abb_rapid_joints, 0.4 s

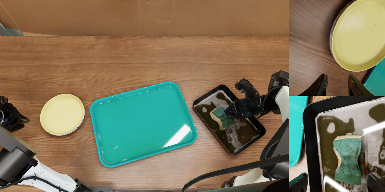R joints -25 100 70 -62 -30 -47, 313 -300 115, 19 44 -88, 43 -84 -33, 65. L joints 53 109 89 -76 20 13, 245 480 139, 22 -30 -93, 62 -70 37, 26. Camera -22 30 915, 44 1 -90, 1 -100 -1
T_ROB_R: MoveAbsJ [-24.6,99.8,70.3,-62.2,-29.7,-47.2], vmax, fine, tool0;
T_ROB_R: g_MoveTo 65.2;
T_ROB_L: MoveAbsJ [53.2,109.5,88.8,-76.4,20.4,12.5], vmax, fine, tool0;
T_ROB_L: g_MoveTo 25.6;

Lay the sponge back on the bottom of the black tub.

Stop;
